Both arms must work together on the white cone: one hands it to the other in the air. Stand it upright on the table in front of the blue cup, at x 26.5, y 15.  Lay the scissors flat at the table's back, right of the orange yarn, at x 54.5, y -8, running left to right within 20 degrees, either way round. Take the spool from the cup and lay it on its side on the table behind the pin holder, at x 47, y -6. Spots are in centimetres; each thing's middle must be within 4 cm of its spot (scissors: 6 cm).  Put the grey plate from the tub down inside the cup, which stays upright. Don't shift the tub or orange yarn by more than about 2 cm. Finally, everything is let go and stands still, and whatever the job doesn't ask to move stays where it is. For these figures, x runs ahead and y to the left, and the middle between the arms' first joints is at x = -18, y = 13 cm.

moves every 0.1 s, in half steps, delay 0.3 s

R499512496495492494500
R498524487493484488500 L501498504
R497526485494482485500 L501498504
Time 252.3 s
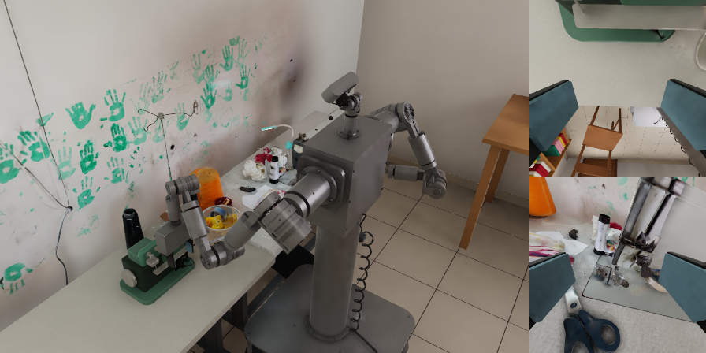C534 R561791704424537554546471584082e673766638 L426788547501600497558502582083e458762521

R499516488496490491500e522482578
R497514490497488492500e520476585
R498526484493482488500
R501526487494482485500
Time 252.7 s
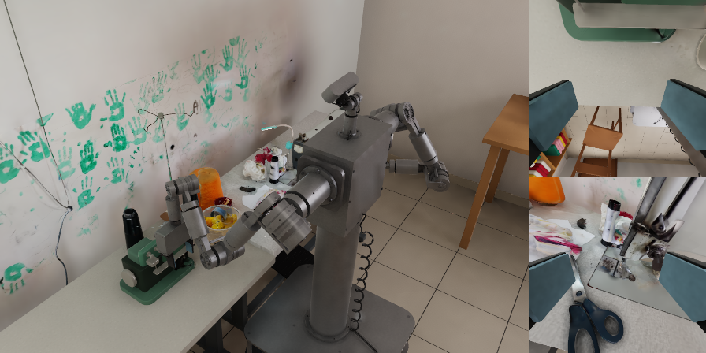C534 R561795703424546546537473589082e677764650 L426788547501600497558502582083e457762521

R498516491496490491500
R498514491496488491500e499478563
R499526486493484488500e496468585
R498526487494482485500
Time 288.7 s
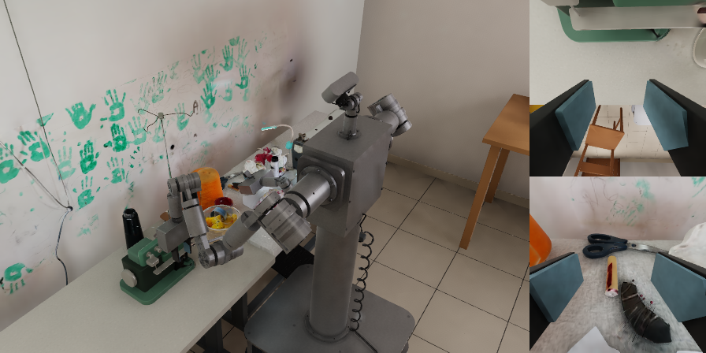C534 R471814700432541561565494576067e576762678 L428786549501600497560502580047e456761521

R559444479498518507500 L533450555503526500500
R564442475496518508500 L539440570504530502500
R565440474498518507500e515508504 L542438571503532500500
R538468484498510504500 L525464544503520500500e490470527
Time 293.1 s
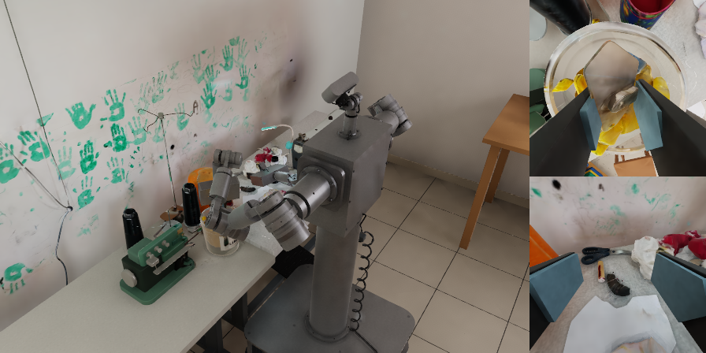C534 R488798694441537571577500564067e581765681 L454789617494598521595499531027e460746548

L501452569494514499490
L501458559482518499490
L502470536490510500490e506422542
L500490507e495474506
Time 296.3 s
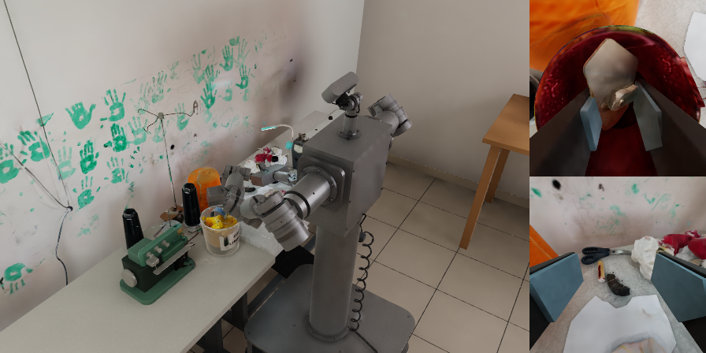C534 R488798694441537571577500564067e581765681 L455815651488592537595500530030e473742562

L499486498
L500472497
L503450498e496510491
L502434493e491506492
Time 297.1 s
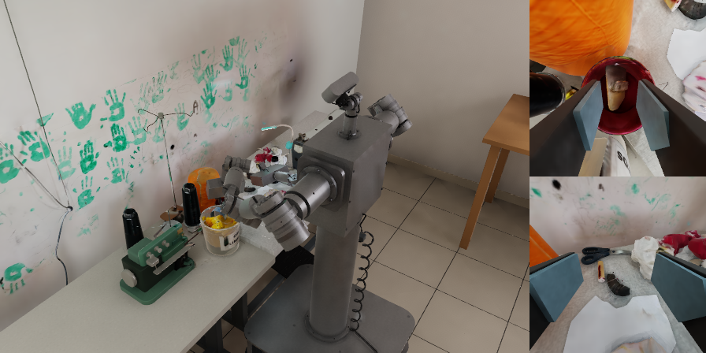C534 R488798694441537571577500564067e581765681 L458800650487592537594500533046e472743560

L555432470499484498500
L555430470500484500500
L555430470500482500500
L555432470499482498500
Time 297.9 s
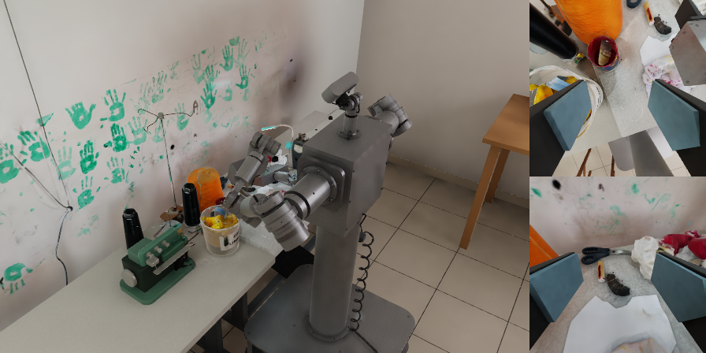C534 R488798694441537571577500564067e581765681 L479773636479593531583500556056e474739564

R505508504500504500500e496500495
R517530517498518497500e487498485
R536550533495532494500e477496472
R552552541498542494500e471494464
R564540547503550498500e466490458
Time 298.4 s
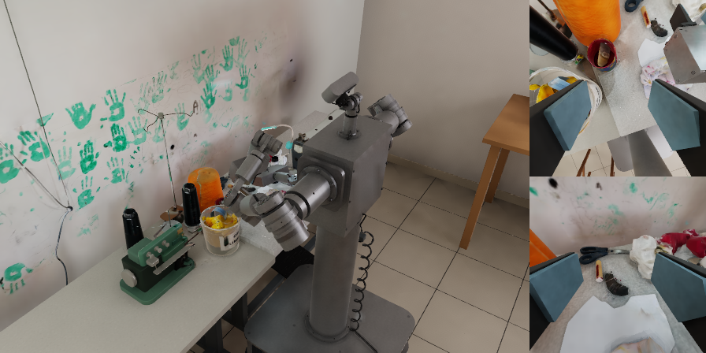C534 R491802697446539575581499559067e580765679 L479773636479593531583500556056e473738564

R572524547507552502500e465488456
R567506537509548506500e470490460
R557496527509540506500e477490465
R534494512505522504500e486494478
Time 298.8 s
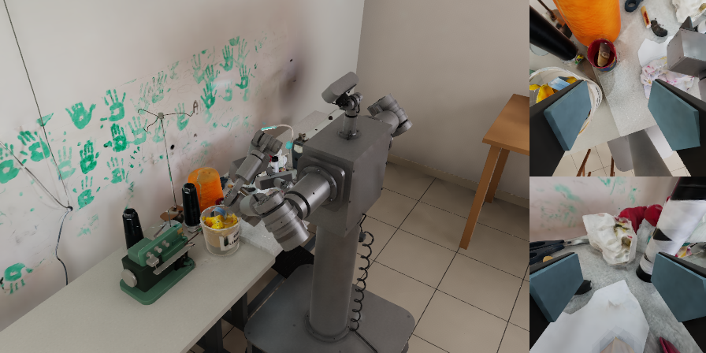C534 R503811706473540588595498530067e575764673 L479773636479593531583500556056e473738564

R510496503503506500500e495498494
hold
hold
hold
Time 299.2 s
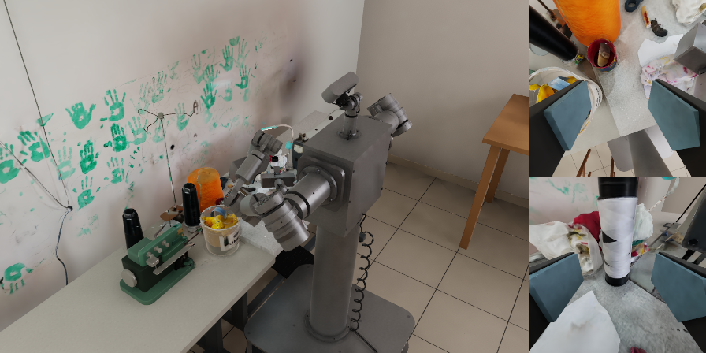C534 R513811711494534594600499506067e571762667 L479773636479593531583500556056e473738564

hold
R496508515e500500500
R494526549e500500503
R496532575e500498507
R499522563e499498506
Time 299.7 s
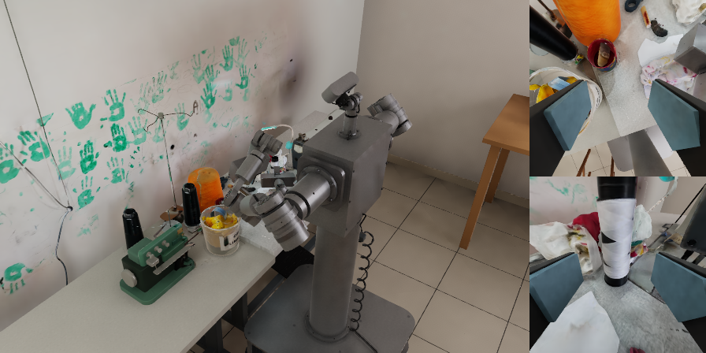C534 R513811711494534594600499506067e570762667 L479773636479593531583500556056e473738564

R503506528e500500500
R501500504
hold
hold
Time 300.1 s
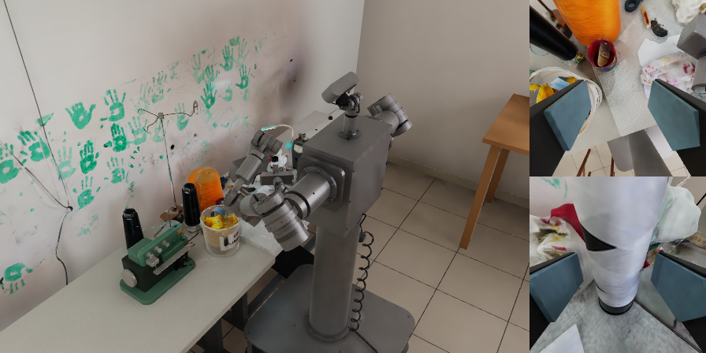C534 R512816724494534594600500506067e571762668 L479773636479593531583500556056e473738564

hold
hold
R500500500500500500466
R501500502500500500466
R500500500500500500481
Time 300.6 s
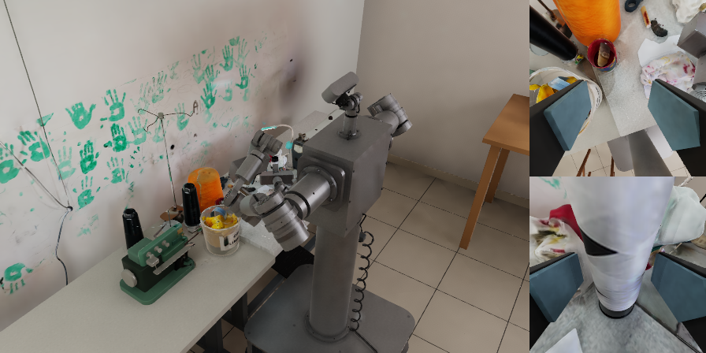C534 R512816723494534594600500506067e571762668 L479773636479593531583500556056e473738564

R500500500500500500490
R490492493498488501490
R479486485498476501490
R469472478498474501490
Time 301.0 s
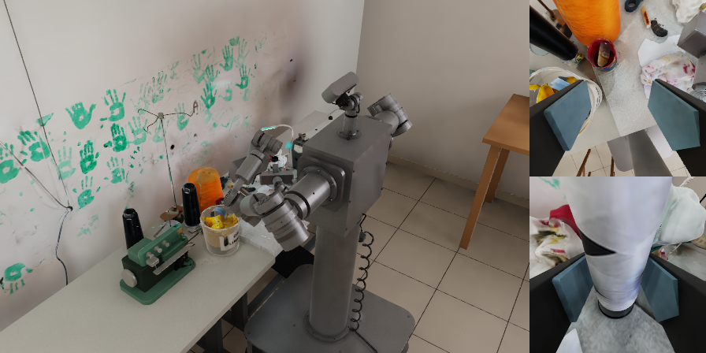C534 R512816723494534594600500506043e572762670 L479773636479593531583500556056e473738564

R457460465497476502490
R457450455495478504490
R460444445495478504490
R486446441497476502490
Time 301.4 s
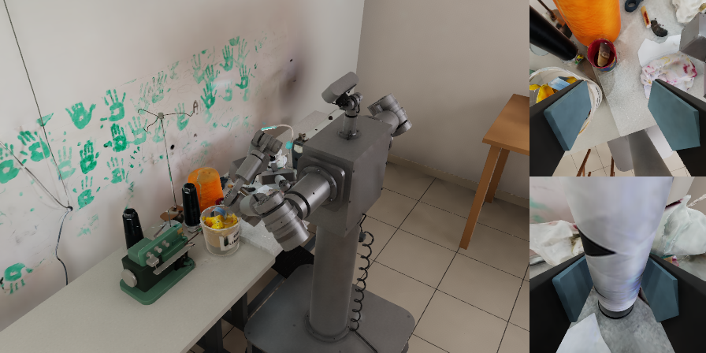C534 R505811718477535591597501524043e575762678 L479773636479593531583500556056e473738564

R509446434498474501490
R524444438506478498490
R531444440510478497490
R517470465504488499490
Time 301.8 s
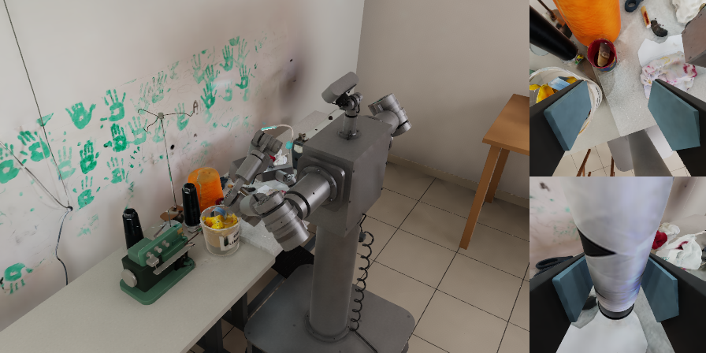C534 R501798704460537584591503542043e576760683 L479773636479593531583500556056e473738564

R504496495
hold
hold
hold
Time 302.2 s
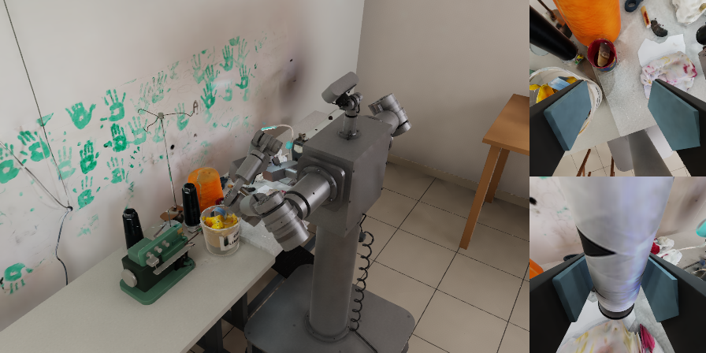C534 R505791696452534581586500550043e578761685 L479773636479593531583500556056e473738564

R489504485500496500490e500506490
R460514445497484502490e498520464
R431522397495474504490e498534430
R417526360497466502490e501542400
R418524337498462501490e508540382
R428522334500462500490e511532380
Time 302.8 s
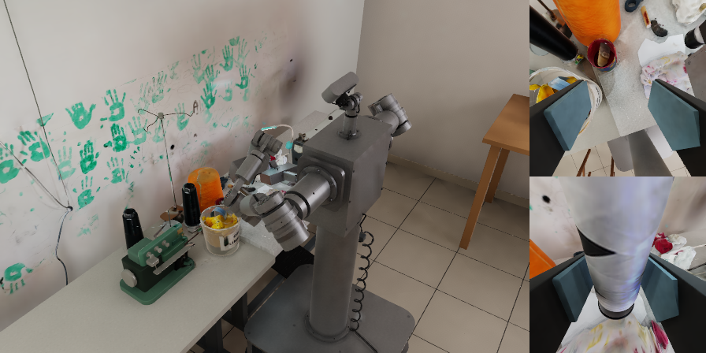C534 R496793685443534575580502560043e578764677 L479773636479593531583500556056e473738564

R445518347502466496490e514520388
R464514377504474495490e513510409
R482508424500486497490e509504444
R493502470e503500478
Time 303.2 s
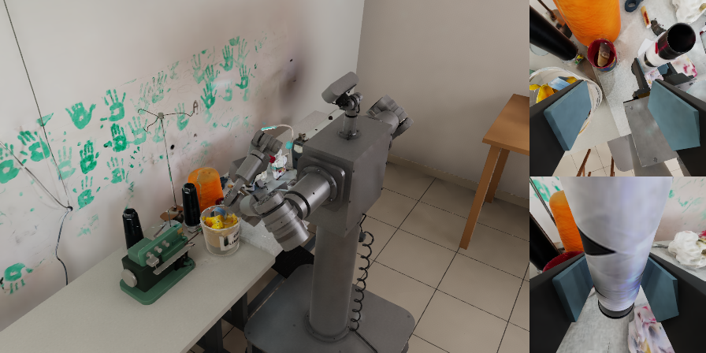C534 R480798651424533556560501580043e580771656 L479773636479593531583500556056e473738564

R499500496
hold
hold
hold
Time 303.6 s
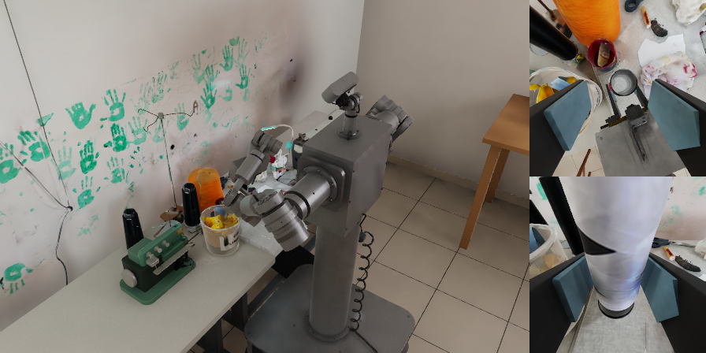C534 R477799640421534550554501584043e581772646 L479773636479593531583500556056e473739564

L498522511e502504499
L492564530e502510496
L489572528e502510496
L491538512e502504499
L497506502
hold
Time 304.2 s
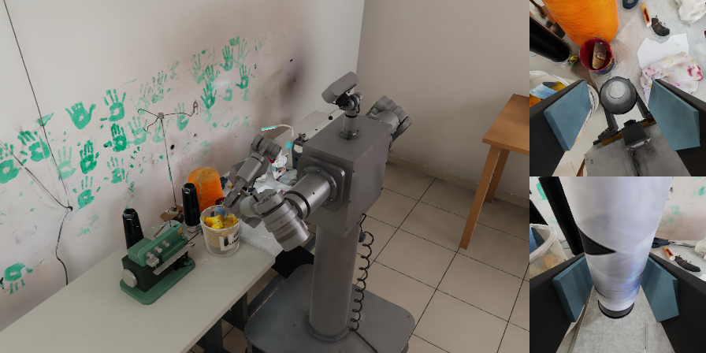C534 R477799640421534550554501584043e581772646 L478781640479593531583500556056e474739564

hold
hold
L500500500500500500486
L500500500499500498486
L500500500500500500494
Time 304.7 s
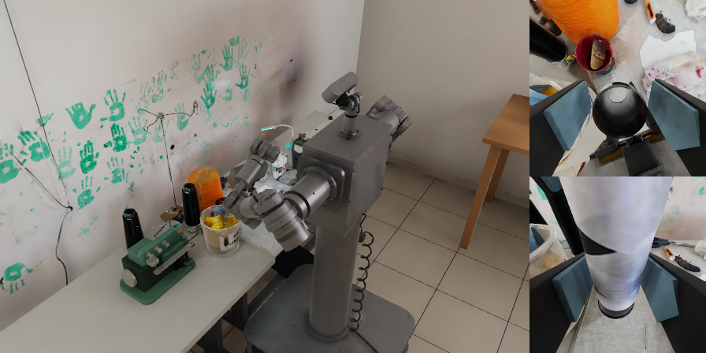C534 R477799640421534550554501584043e581772646 L477784641479593531583500556056e474740563

hold
hold
hold
L500500500500500500482
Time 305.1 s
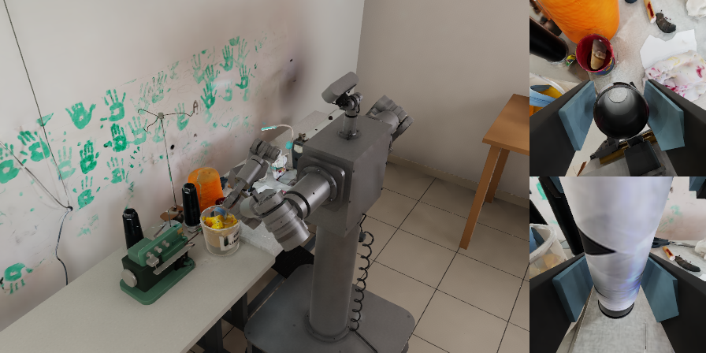C534 R477799640421534550554501584043e581772646 L477784641479593531583500556044e474740563

L500500500500500500482
L500500500500500500489
L500500500500500500489e508506501
L500500500500500500489e508506501
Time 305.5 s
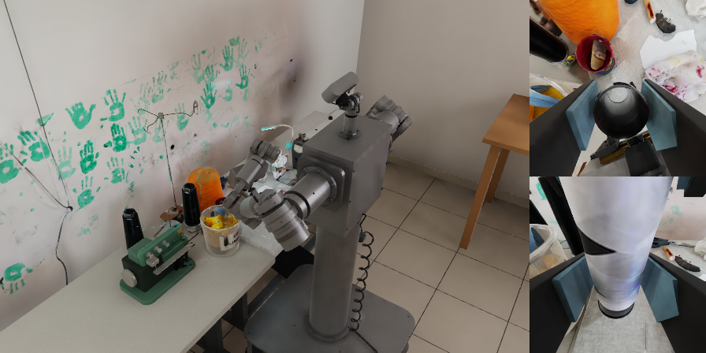C534 R477799640421534551554501584043e581772646 L477784641479593531583500556038e474740563

hold
hold
hold
R500500500500500500529
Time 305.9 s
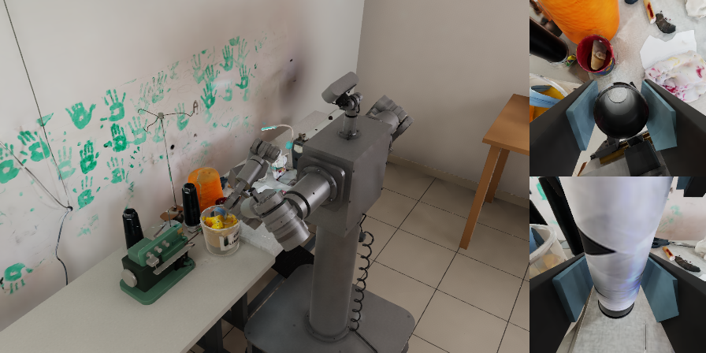C534 R477798640421534551554501584043e581772646 L477784641479593531583500556038e474741563

R502500499500500500529
R502500499500500500517
hold
hold
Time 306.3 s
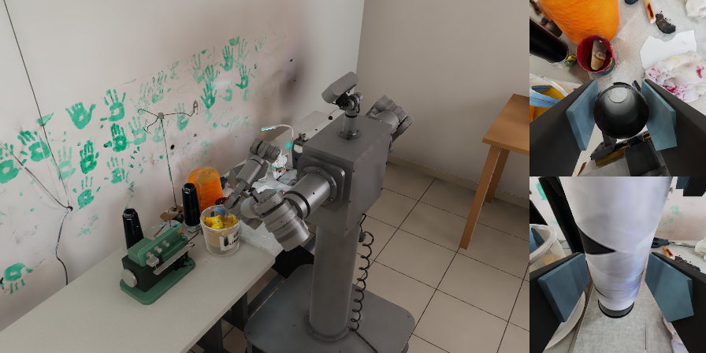C534 R477799640421534551554501584071e581772646 L477784641479593531583500556038e474741563

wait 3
R503502500500496500500e504504509
R509508498502488499500e517512527
R520514497502482499500e532520546
R532516496500476500500e545524561
R542514496500472500500e557524570
